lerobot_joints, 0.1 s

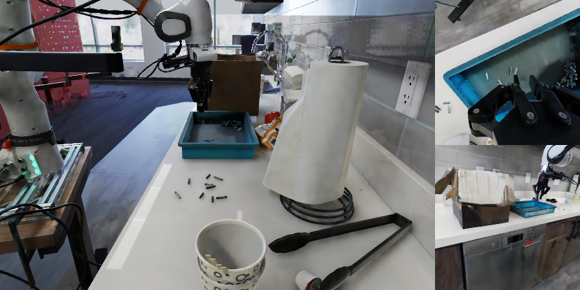R joints -2 6 -4 -122 3 132 32, 567 -50 126, 4 3 -100, 65 76 5, 26. Camera 383 -968 380, 23 89 -39, 97 -25 0
{"j1.pos": -1.5, "j2.pos": 6.5, "j3.pos": -4.3, "j4.pos": -122.3, "j5.pos": 3.2, "j6.pos": 132.1, "j7.pos": 32.3, "grip.pos": 30}

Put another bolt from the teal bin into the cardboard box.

{"j1.pos": -4.0, "j2.pos": 9.2, "j3.pos": -5.6, "j4.pos": -123.0, "j5.pos": 3.7, "j6.pos": 135.2, "j7.pos": 24.1, "grip.pos": 29}
